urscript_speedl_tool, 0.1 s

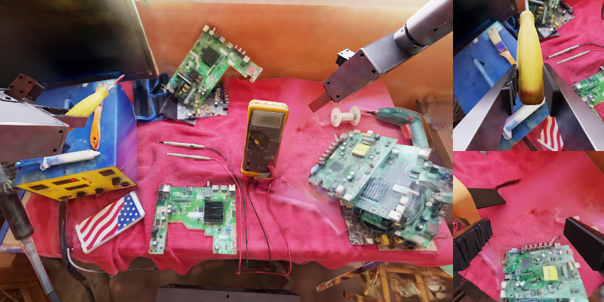R 215 364 317, -24 95 21, 82 8 56, 79. L -279 301 225, 17 83 54, 89 11 -45, 22. Camera 529, -2 89 46, 100 2 0

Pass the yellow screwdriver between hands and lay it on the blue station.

speedl(in_tool([-0.031, 0.246, 0.104, -0.45, -0.05, 0.94]), a=5) # right
rq_move(46) # right
speedl(in_tool([-0.085, -0.205, 0.027, 0.68, 0.17, -1.13]), a=5) # left
rq_move(255) # left
